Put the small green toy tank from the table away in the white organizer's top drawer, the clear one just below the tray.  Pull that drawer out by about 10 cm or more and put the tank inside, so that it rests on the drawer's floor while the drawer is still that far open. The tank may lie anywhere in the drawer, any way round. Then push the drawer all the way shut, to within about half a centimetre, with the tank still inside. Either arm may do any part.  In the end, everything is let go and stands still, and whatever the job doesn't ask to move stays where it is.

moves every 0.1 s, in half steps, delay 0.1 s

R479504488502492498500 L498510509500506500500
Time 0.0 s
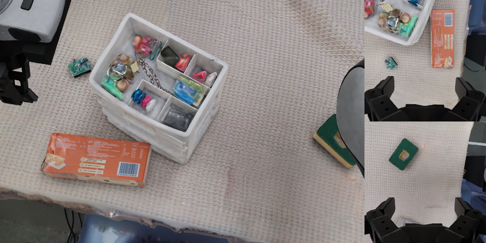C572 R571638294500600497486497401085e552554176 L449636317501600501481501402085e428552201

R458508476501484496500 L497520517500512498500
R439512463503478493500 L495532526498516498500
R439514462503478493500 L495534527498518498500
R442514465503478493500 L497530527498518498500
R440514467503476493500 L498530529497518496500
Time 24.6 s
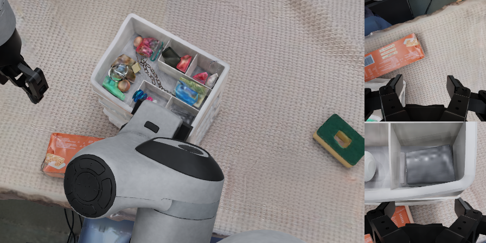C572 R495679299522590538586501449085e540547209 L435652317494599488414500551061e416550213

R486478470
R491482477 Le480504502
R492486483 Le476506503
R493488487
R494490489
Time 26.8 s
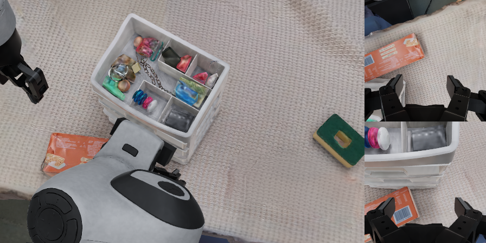C572 R491672290523589539586500448085e542548197 L435652317493599488414500551061e411551214

hold
hold
hold
hold
hold
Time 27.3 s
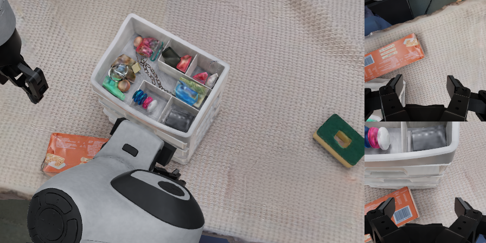C572 R491672290523589539586500448085e542548197 L435652317493599488414500551061e411551214

done
